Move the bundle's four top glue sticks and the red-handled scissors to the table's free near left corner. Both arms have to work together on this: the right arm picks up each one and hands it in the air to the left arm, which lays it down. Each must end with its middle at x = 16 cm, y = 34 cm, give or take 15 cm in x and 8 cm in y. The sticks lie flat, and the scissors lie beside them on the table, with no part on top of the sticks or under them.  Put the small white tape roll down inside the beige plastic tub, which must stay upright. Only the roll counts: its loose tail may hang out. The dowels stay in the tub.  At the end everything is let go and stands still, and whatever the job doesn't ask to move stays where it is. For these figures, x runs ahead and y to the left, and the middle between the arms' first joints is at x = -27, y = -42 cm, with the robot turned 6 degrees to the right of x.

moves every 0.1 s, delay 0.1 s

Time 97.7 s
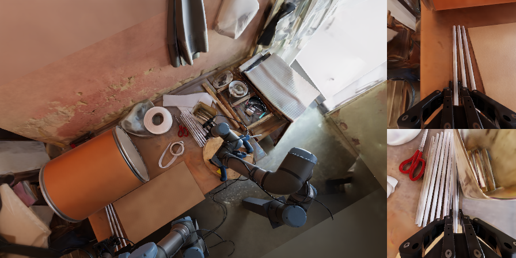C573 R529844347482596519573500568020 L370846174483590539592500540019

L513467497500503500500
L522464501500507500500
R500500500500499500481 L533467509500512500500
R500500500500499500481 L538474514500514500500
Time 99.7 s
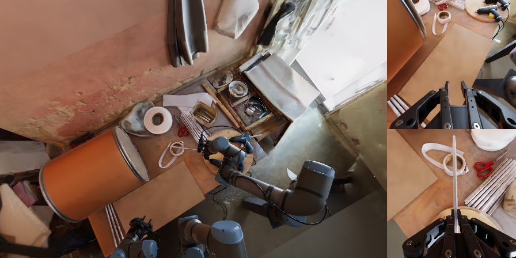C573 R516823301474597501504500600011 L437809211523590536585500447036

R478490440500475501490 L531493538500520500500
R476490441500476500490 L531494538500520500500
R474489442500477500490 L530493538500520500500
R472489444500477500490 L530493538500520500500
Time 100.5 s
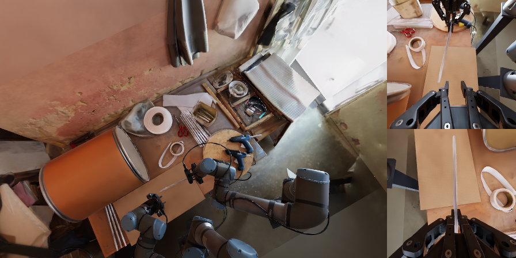C573 R499817265476596488455500589011 L456805235536590523554500416036

R488497480500492500490 L504499505
R491498486500495500490 L502499503
R496499493
R497499497
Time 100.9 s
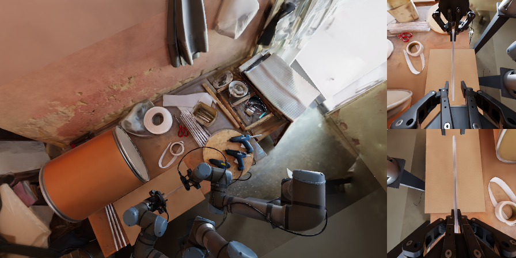C573 R495816260478597486449500586011 L457805236537590522552500415036

hold
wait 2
L502507502
L505515504
L508521505
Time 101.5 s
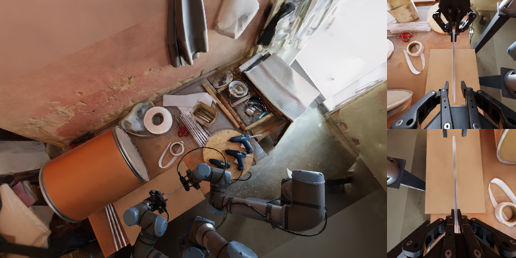C573 R495816259478597486449500586011 L458807237536590522552500415036

L509521505
L509521505
L509522505
L507517504
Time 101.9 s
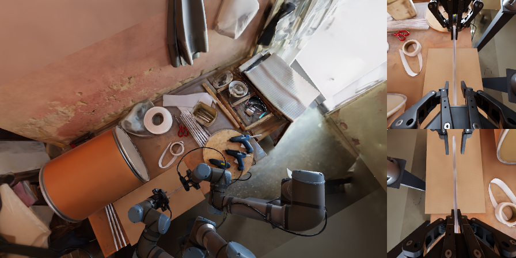C573 R495816259478597486449500586011 L461814239536590522552500415036

L505512503
L502505501
L501503500
L501501500500500500464
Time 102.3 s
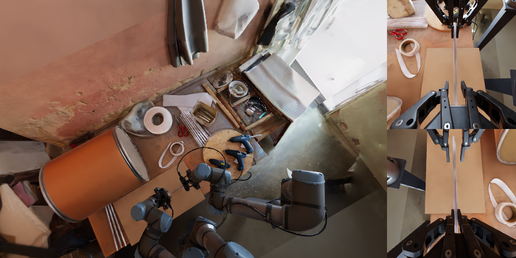C573 R495816259478597486449500586011 L462817240536590522552500415036

L501501500500500500464
L501501500500500500464
L500500499500500500480
L500500499500500500489
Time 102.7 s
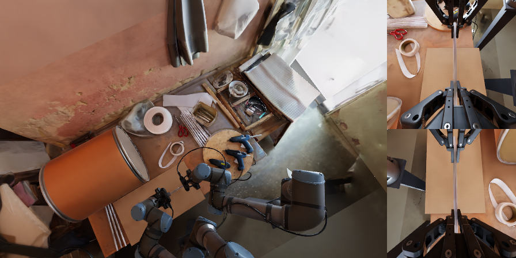C573 R495816259478597486449500586011 L462817240536590522552500415011

L500500500500500500489
L500500500500500500489
hold
R500500500500500500514
R500499500500500500509
R500500500500500500509
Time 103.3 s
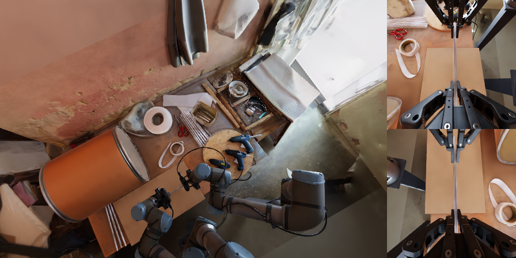C573 R495816259478597486449500586020 L462817240536590522552500415011

hold
R503489503
R506479505
R506479525500509501500 L493502492500496500490
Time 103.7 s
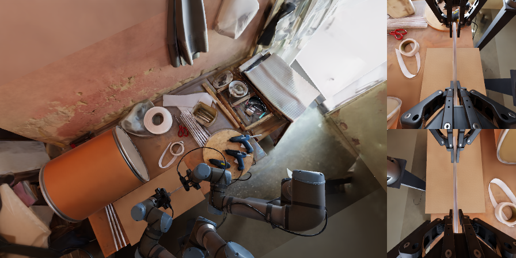C573 R496813260478597486448500586020 L462817240536590522552500415011

R505487542500517502500 L486505484500492500490
R502501559500525503500 L474509470500484500490
R500510561500526502500 L467511462500479500490
R498516564500527502540 L460512454500475500490
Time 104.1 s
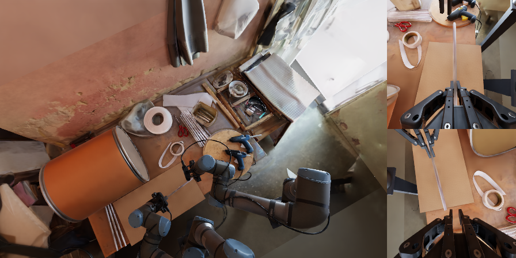C573 R497812278472596493472499596020 L454820230532590528566500425011

R498516564500527502540 L459513453500475500490
R498516565500527503540 L458513452500475500490
R499516565500527503540 L458514452500474500490
R498516563500527503540 L456513453500474500490
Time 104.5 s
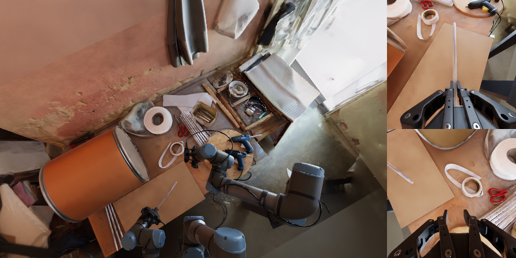C573 R496817302468595503506499600059 L439825213521590537586500450011

R498517562500528502529 L455514454500475500490
R496517556500528503517 L453514457500477500490
R495517552501528503500 L452514458500477500490
R492517543501528505500 L448513461500478500490
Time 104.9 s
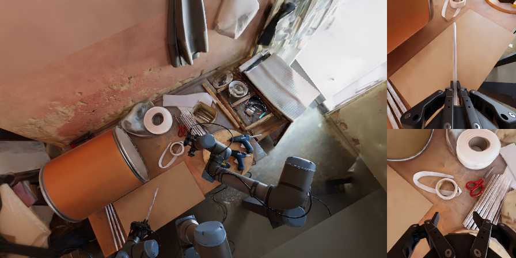C573 R495823322468594514541500591088 L422830197509590542598500478011

R490517538501529505500 L446512463500478500490
R488518529501528506500 L444513466500480500490
R487518525502528505500 L444513468500481500490
R485518521502527506500 L441513471500482500490
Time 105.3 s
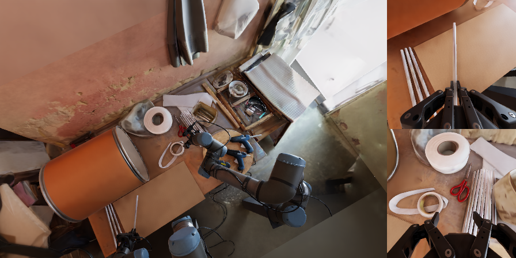C573 R491829335469591528570502571088 L402835183498591542600500505011

R485517520502528506500 L441512473500482500490
R487515517502524505500 L439512475500483500490
R489513514501520504500 L440512476500484500490
R493508509501512503500 L447510480500487500490
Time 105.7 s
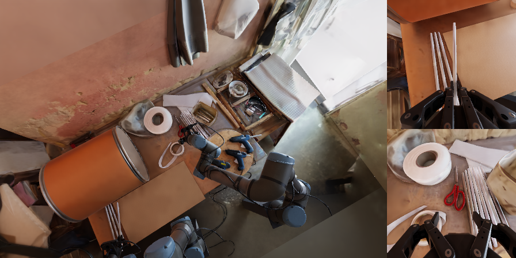C573 R486835341474588539589506546088 L380839174489591541596500527011

R496505505500508502500 L456509484500489500490
R499502502501503501500 L472506490500493500490
R499502500 L482504494500496500490
L493501498
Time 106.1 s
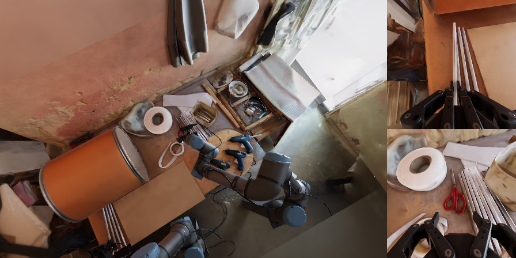C573 R485836342475588541591508540088 L368842169484591539593500537011

L496500499
hold
hold
R498507502500503498500 L499504503
R495513503501507496500 L498508505
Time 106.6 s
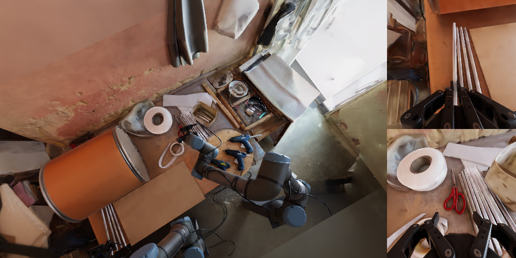C573 R485836342475588541592507539088 L367842169484591539593500537011

R492517504501509495500 L496512506
R492517504501509496500 L497513507
R493517504501507497500 L497510505
R494517504501506497500 L498506503
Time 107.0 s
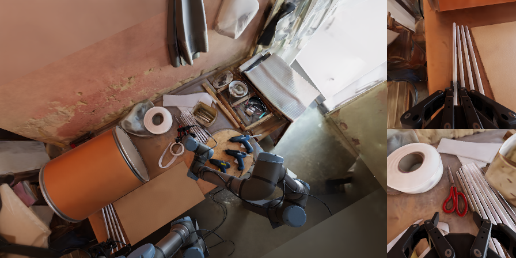C573 R482844344486588545596501528088 L366846171484591539593500537011

R496517504501503498500 L500503501
R497518505
R499513504 L499501500500500500514
R499508503 L499501500500500500508
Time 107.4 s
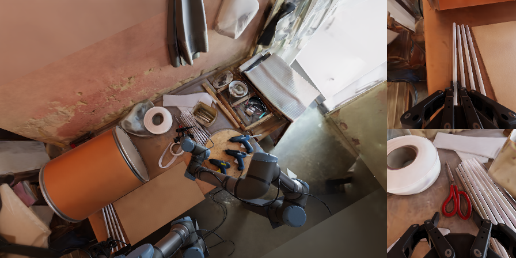C573 R481849345488588546597500526088 L365847171484591539593500537011

R498502501 L498500499500500500508
R495500500 L498500499
R494499500 L499494498
R494499499 L501488497
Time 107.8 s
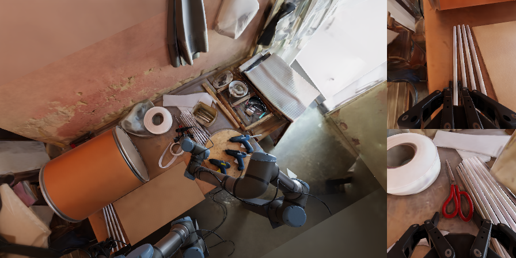C573 R480850345488588546597500526088 L365846171484591539593500537019

R495500499 L501482496
R494500498 L501482496
R494500499 L501482496
R495500498 L501482496
